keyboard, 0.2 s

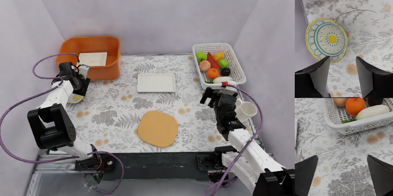R 331 709 439, 15 30 94, 98 9 -18, 91. L -405 735 496, -17 82 54, 94 30 -16, 50. Camera 852, -2 86 52, 100 2 0

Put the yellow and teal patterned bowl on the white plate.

L> a3 f18 w5 x1
